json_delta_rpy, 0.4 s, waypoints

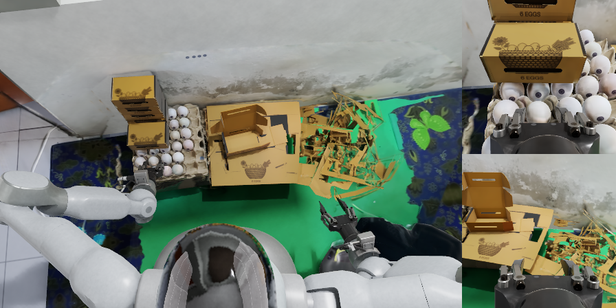R 296 -329 382, 77 23 -60, 29 -96 0, 60. L 440 322 220, 71 12 -70, 18 -98 0, 48. Camera 72 -9 1478, 32 2 -95, 8 -100 1

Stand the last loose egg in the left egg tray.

{"right": {"position": {"x": 0.0, "y": -0.2, "z": 0.0}, "rotation": {"roll": 0.0, "pitch": 0.0, "yaw": -0.1}, "grip": 0.63}, "left": {"position": {"x": -4.3, "y": 0.3, "z": 8.9}, "rotation": {"roll": 0.2, "pitch": 0.1, "yaw": 0.2}, "grip": 0.49}}
